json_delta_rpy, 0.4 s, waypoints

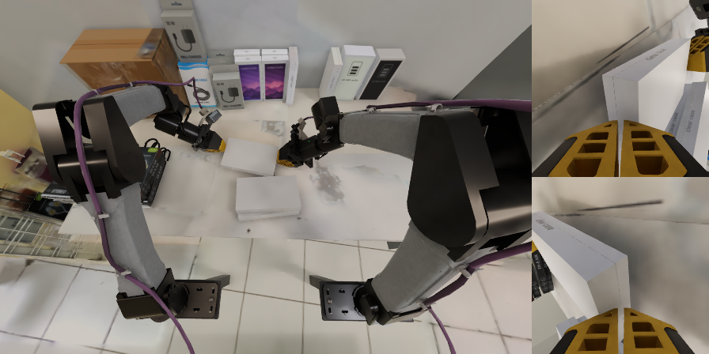R 375 -31 46, 4 76 -65, -8 -65 -76, 0. L 417 153 52, -9 -80 -59, -33 -54 78, 0. Camera 84 3 525, 43 2 -90, 1 -100 -2

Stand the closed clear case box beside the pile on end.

{"right": {"position": {"x": 0.1, "y": 7.6, "z": 44.7}, "rotation": {"roll": 0.9, "pitch": -17.6, "yaw": 13.4}}, "left": {"position": {"x": -17.0, "y": -21.6, "z": 40.9}, "rotation": {"roll": -4.2, "pitch": -16.4, "yaw": -4.8}}}
